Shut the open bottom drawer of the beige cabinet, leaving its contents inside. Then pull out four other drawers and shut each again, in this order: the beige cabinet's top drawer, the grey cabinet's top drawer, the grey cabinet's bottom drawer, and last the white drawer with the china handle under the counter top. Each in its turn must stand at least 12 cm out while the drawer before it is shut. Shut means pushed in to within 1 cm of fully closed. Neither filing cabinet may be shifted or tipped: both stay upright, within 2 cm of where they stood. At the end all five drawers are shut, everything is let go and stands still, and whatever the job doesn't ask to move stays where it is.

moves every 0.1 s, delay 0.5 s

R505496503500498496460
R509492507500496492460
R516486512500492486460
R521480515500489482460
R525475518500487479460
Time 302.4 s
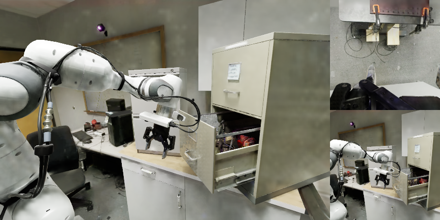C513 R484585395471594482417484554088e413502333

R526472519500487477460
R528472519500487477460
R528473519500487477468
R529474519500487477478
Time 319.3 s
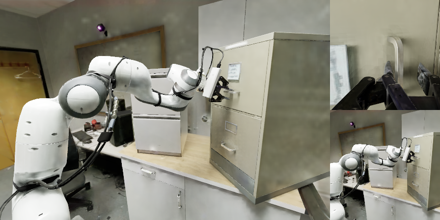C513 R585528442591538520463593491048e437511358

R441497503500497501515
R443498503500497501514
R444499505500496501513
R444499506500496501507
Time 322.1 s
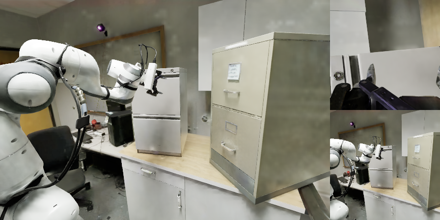C513 R497516483571534562474594478088e410502338

R456499516501492498500
R456498518501491498500
R457498520502491498500
R459498521502492498500
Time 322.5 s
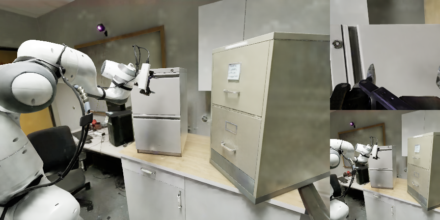C513 R484515490565533569477594477088e409502338

R460498524502492498500
R459496527502492498500
R461495529502492499500
R462494532502492499500
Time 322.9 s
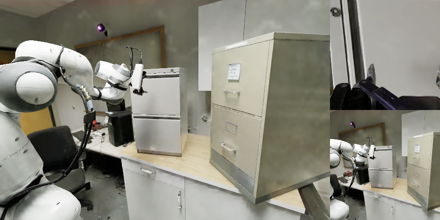C513 R471515496558532575480595475088e408502338

R464494532502493499500
R467494531502493498500
R476495525502495498500
R481495522502496498500
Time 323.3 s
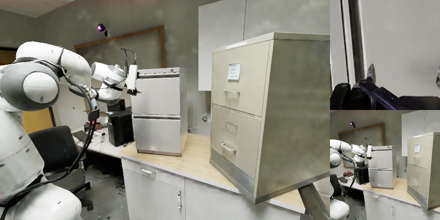C513 R459515503552531580483595474088e408502341

R484495520502497498500
R485494519502498499500
R488495515
R490495513
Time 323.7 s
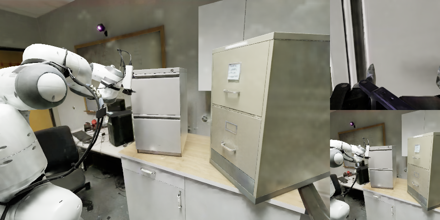C513 R449515511546530583485595474088e409502345

R492495512
R492495511502500499500
R493496511
R494496508
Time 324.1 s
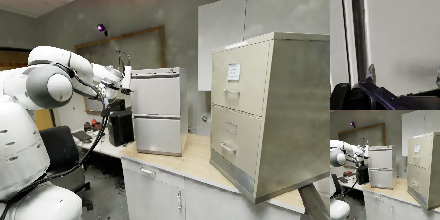C513 R445515516543530585486595474088e410503349

R495496508
R495496508
R496496506
R497496504
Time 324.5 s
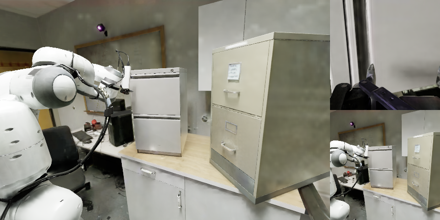C513 R443514519542529586487596474088e411503351

R498496503
R498496501
R498496501
R499497501
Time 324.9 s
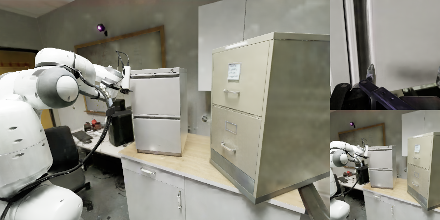C513 R442514521541529586487596474088e411504353

R499497501
hold
hold
hold
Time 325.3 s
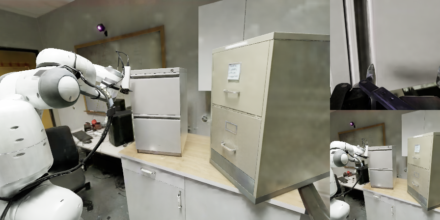C513 R442514521542529586487596474088e411504354

hold
hold
hold
R501499503
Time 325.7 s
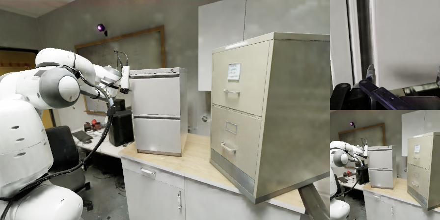C513 R442513521543528586487596475088e411504354

R501498507
R502498511
R503499514
R503500515
R503500515
R502500514
R502499513
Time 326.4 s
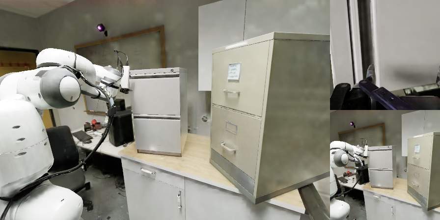C513 R442513522544528586487596476088e411504355

R501499512
R501499511
R502498511
R502497510
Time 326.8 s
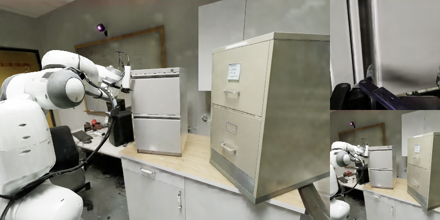C513 R443513526544528586486596476088e412505358

R502498509
R502500510
R502504508
R501509507
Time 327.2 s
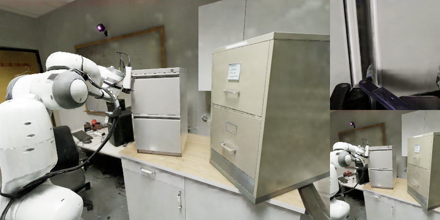C513 R444514529544528585486596476088e413506361

R501516505498498499500
R500523503497498500500
R499533501496498501500
R498543498495498502500
R497550495494498503500
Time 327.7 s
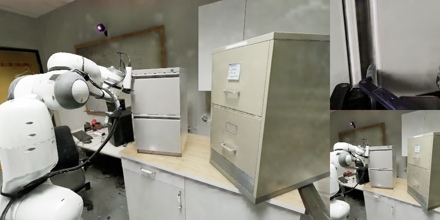C513 R444514529544528585486596476088e413506362

R496558492493498504500
R494558485492498504500
R493558479492499504500
R491558470492499504500
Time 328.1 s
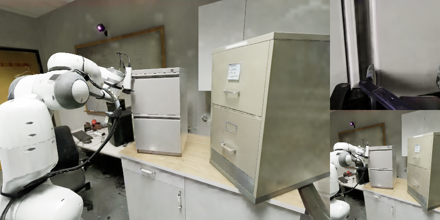C513 R444515529544527585488596476088e413506362

R489558462491499504500
R486558454491499505500
R488558459491499505500
R487558455491499505500
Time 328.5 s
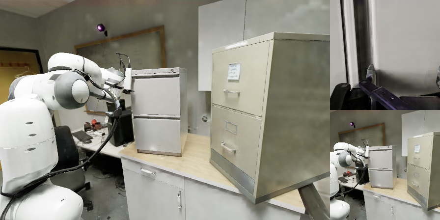C513 R444515529544526586488597477088e413506361

R486558450491499504500
R487558457491498504500
R486558452491498504500
R488558461491498504500
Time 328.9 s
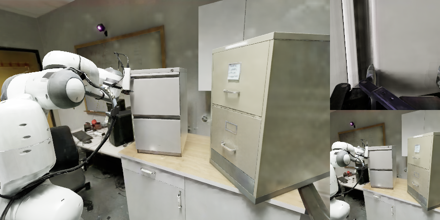C513 R442515524545526586488597477088e412505356

R487558456491499504500
R486558452491499504500
R488558459492499504500
R489558465492498504500
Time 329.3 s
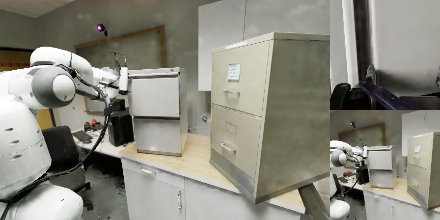C513 R440515516544526586488597477088e409503349

R489558465492498505500
R489558464491498505500
R489558463491498505500
R489558463491499505500
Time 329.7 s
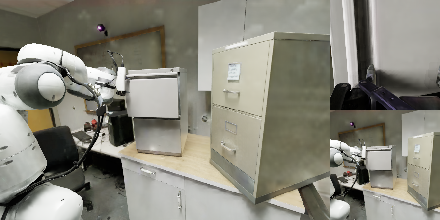C513 R439515509545526586488597477088e407502342

R489558465491499505500
R490558468491499505500
R491558471491499505500
R492558475491499506500
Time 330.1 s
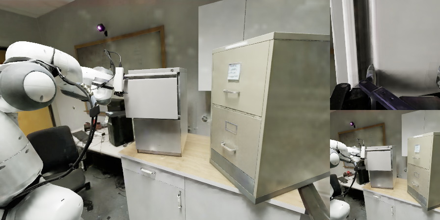C513 R437515503544525586488597477088e405502336

R492558476491499506500
R492558476491499506500
R492558476491499506500
R493558479491498506500
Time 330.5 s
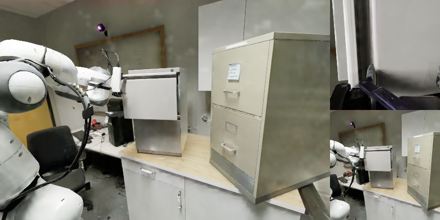C513 R436515498545525586489597477088e404502331

R493558481491498506500
R494558483491498506500
R494558485491499506500
R494558485491499506500
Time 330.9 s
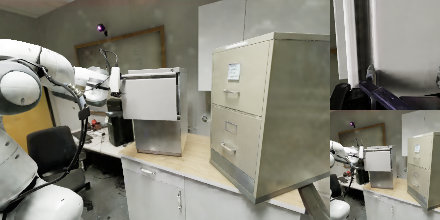C513 R435515496545525586489597478088e403502329

R494558486491499506500
R494558486491499506500
R494558486491499506500
R496558492491499506500
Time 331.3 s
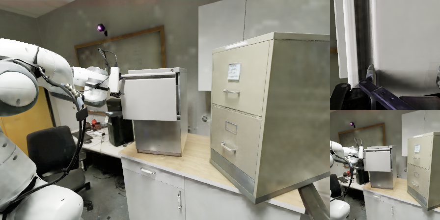C513 R435515495545525586489597478088e403502328

R498558499491499506500
R500558508491499506500
R502558516491499506500
R505555527491499506500
R508552537492499505500
R510549544492499505500
R511547549492499504500
R512544550493499503500
R512541551493499503500
R512538549493499502500
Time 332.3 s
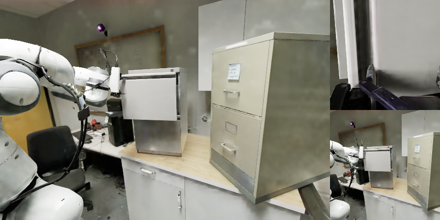C513 R436515498544525586489597478088e404502331

R512535548494499502500
R510533543494499501500
R509530539495499501500
R508527534495499501500
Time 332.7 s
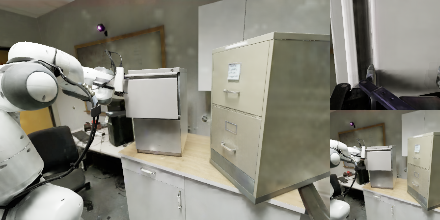C513 R438515509544526586487597478088e407502341

R507524529495499501500
R506520525496499501500
R505515523496499501500
R504510520497499501500
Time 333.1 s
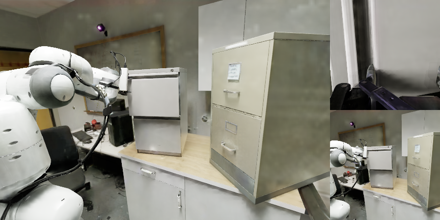C513 R441515519544525586487597478088e410503351

R504506519
R504501518498499500500
R504496517499499500500
R503497513
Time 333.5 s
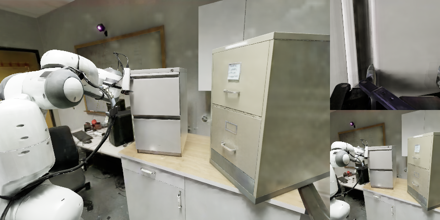C513 R443515525544525586488597478088e412505357

R502497510
R500500500500500500500
hold
R500500499
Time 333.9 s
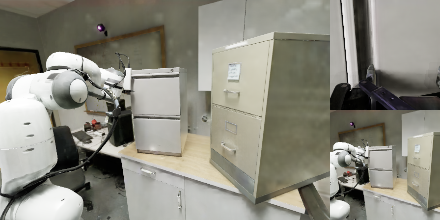C513 R444515529544525586488597478088e413506361

R500500498
R499500497
R499500497
R499497495
R499494493500499499500
R497492487
R495492480
R493493473
R492495466498499500500
R491500461
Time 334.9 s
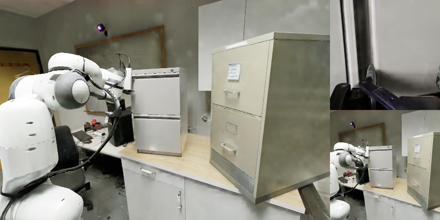C513 R444515530544525586488597478088e413506361

R490508458
R491527460496501502500
R493541463495502503500
R494544468495502503500
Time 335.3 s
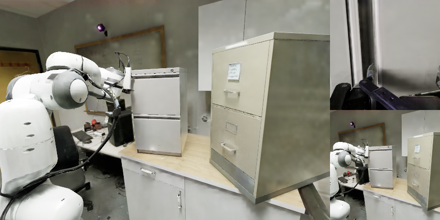C513 R443513527544524586489597479088e413506359

R496548473495502503500
R497550476495502503500
R498548479495503502500
R498549481496503502500
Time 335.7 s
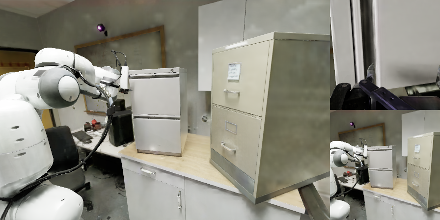C513 R441515520545526586488597477088e411504353

R498549483496502502500
R498547485497502502500
R500548487497502502500
R500550489497502501500
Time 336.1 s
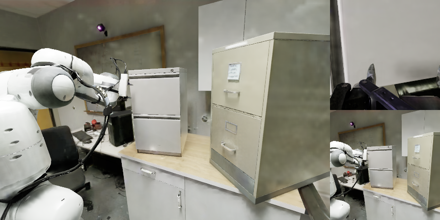C513 R440529516545531584485595473088e410503350

R500549490497501501500
R500550492
R500551493
R500549493
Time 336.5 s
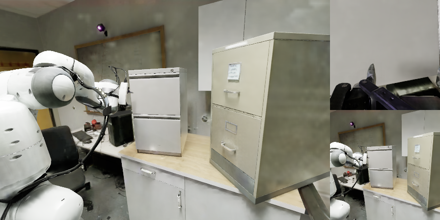C513 R439542514547533582483594471088e410503351

R500550495498501502500
R500551497
R500548498
R501547500
